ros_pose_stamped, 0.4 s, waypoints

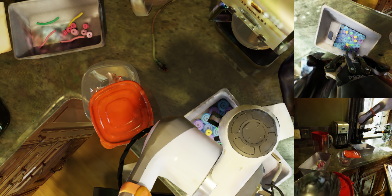R 441 -289 134, -3 -2 -100, 42 90 -3, 25. Camera 468 -213 999, 5 16 -99, 6 -99 -16
pose: {position: {x: 0.4406, y: -0.2890, z: 0.1341}, orientation: {x: -0.218, y: -0.976, z: 0.012, w: 0.014}}
gripper: {position: 0.0253}

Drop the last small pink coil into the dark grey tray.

pose: {position: {x: 0.4244, y: -0.3125, z: 0.1035}, orientation: {x: -0.208, y: -0.978, z: 0.001, w: 0.003}}
gripper: {position: 0.0257}
